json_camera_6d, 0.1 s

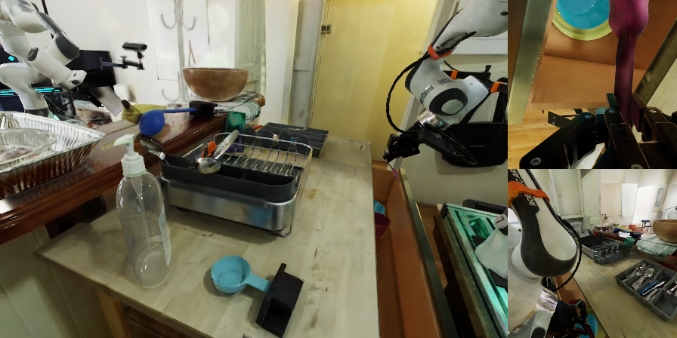R 527 -46 961, -43 61 67, -89 -40 -21, 19. Camera 387, 3 -89 -45
{"arm": {"position": [0.527, -0.046, 0.961], "rotation": [-0.135, 0.686, -0.715, -0.893, -0.396, -0.211], "gripper": 0.019}}

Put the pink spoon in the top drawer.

{"arm": {"position": [0.518, -0.009, 0.965], "rotation": [-0.176, 0.727, -0.664, -0.894, -0.401, -0.201], "gripper": 0.000}}
